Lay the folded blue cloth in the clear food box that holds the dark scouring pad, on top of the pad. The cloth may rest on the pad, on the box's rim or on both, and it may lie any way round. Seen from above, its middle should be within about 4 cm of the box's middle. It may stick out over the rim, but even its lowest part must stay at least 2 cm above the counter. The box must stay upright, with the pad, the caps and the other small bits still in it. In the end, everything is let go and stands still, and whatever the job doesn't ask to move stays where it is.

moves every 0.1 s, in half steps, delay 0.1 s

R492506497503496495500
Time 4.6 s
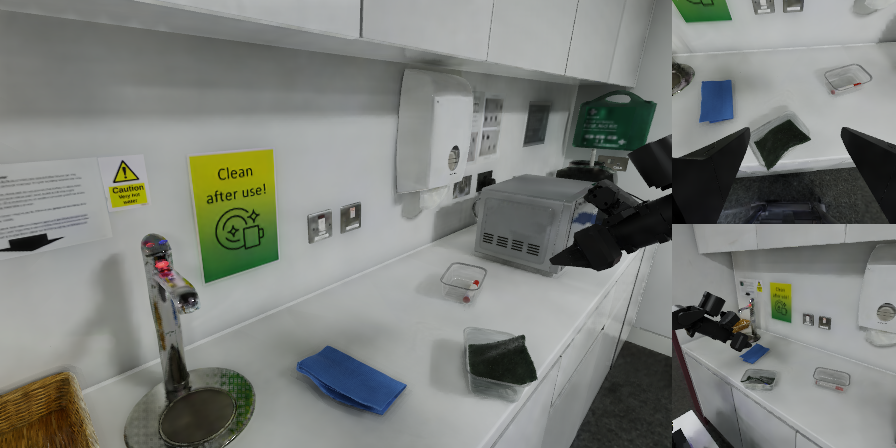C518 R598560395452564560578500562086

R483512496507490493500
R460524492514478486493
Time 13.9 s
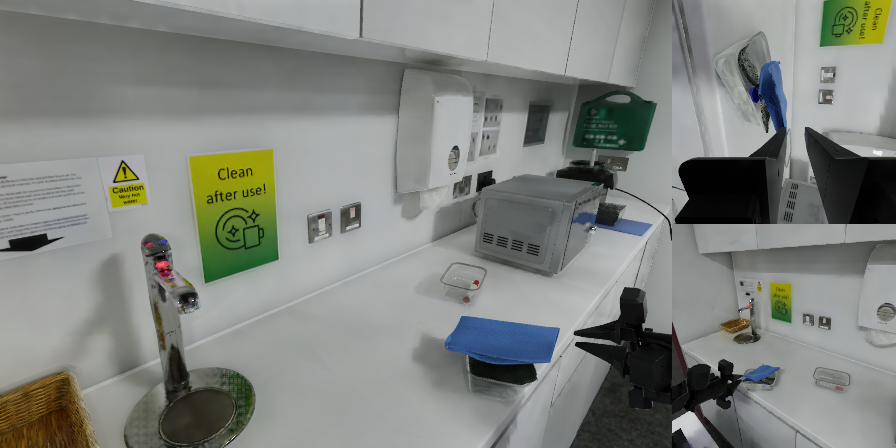C518 R607595387430527566480404519017

R514470488495502497500
R505484495
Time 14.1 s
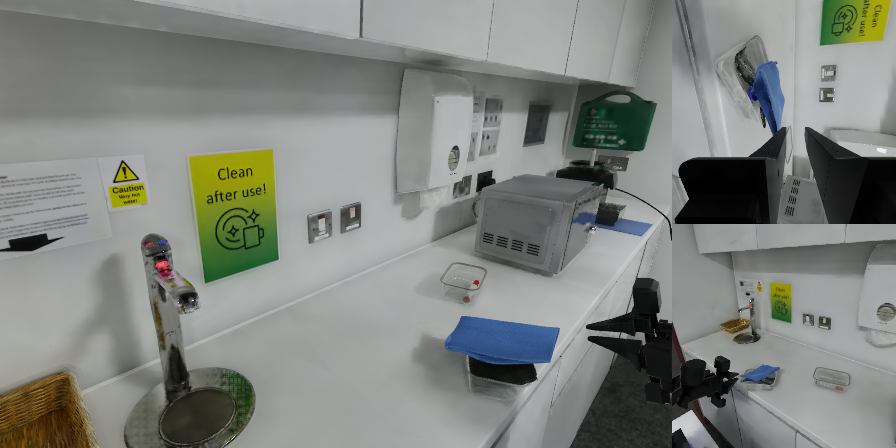C518 R610590385431530566480405522017

R502492498
hold
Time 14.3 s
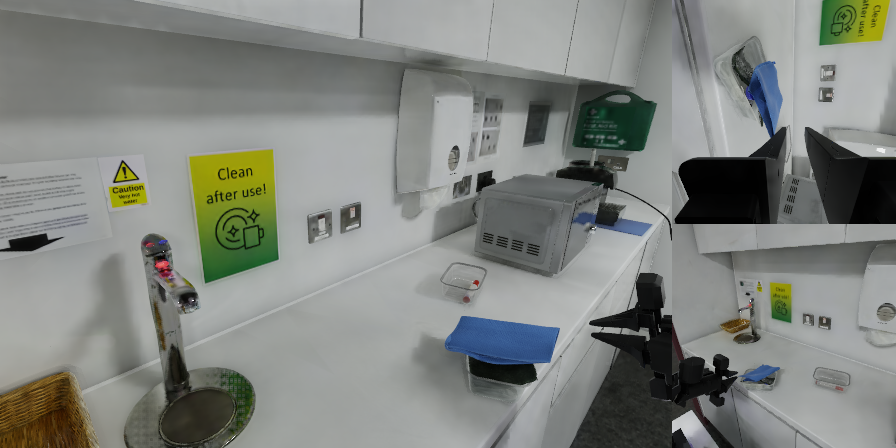C518 R610589385431530566479405522017

hold
hold
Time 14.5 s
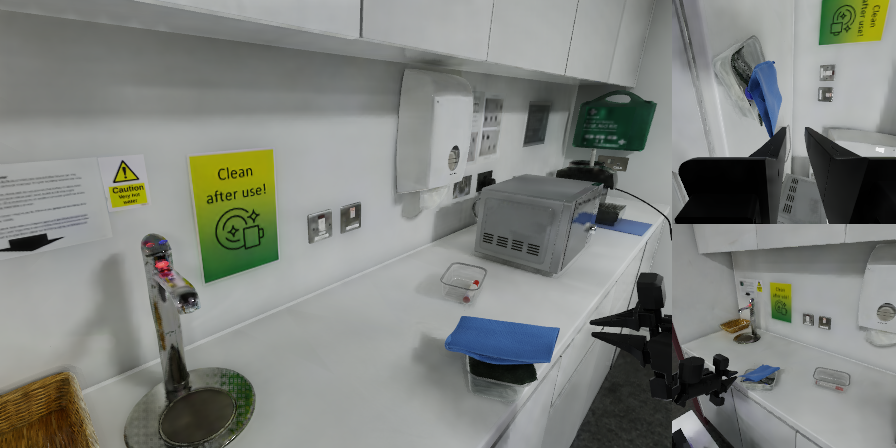C518 R610589385431530566479405522017

hold
hold
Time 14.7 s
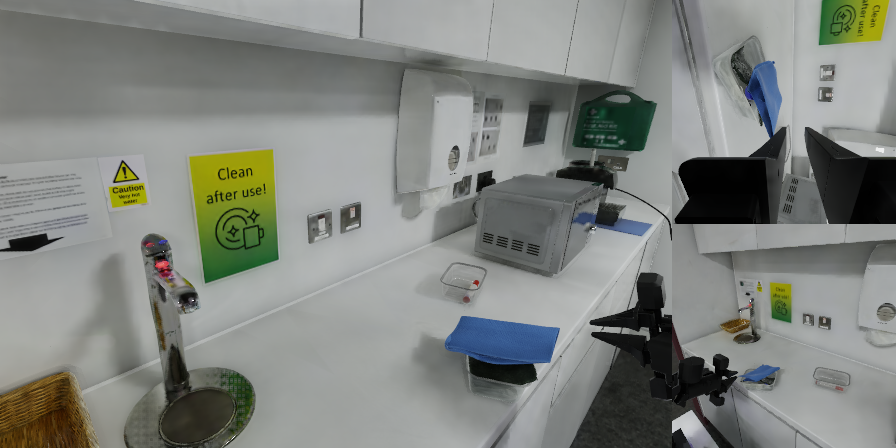C518 R610589385431530566479405522017

hold
hold
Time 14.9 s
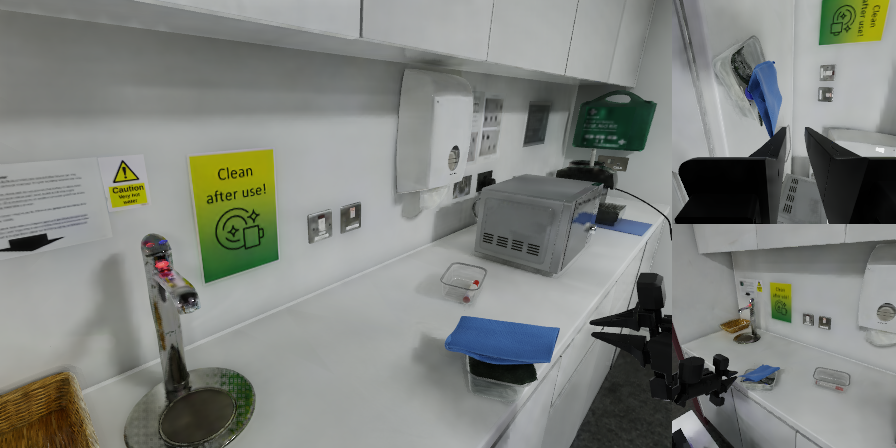C518 R610589385431530566479405522017

hold
hold
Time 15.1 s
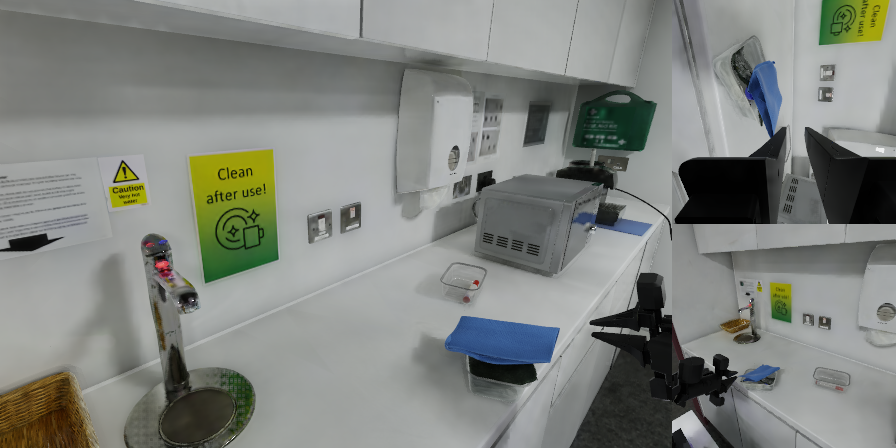C518 R610589385431530566479405522017

hold
hold
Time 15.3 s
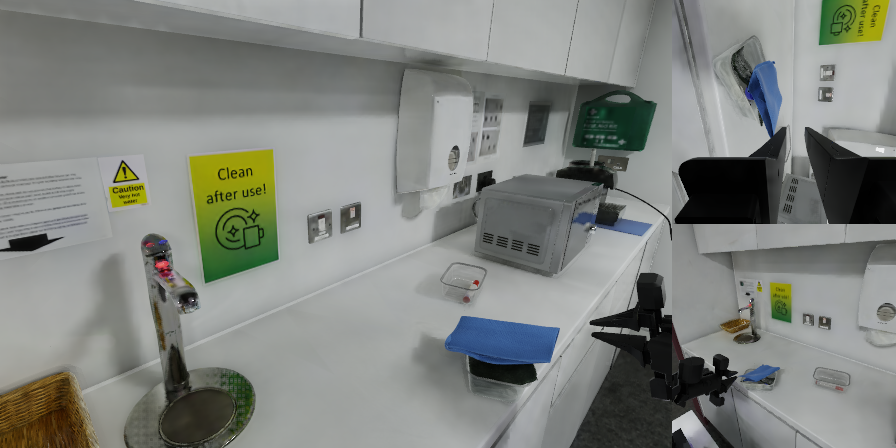C518 R610589385431530566479405522017

hold
hold
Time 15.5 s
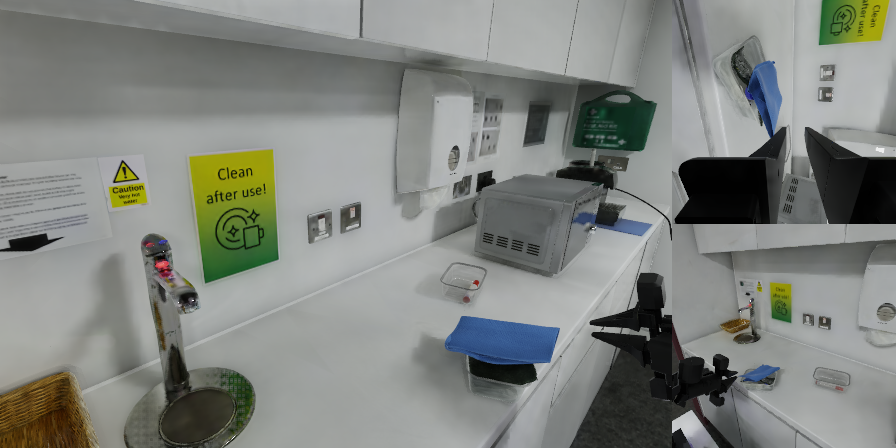C518 R610589385431530566479405522017

done
